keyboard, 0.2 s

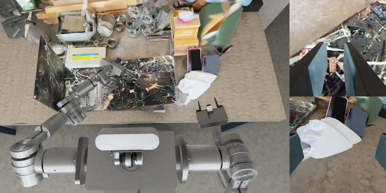R 360 1071 325, -2 37 93, 95 -29 14, 82. L -164 1178 630, 34 77 55, 85 0 -53, 18. Camera 1207, 0 95 32, 100 0 0

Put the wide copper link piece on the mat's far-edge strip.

L> d11 r29 s25 k1 e8 z15
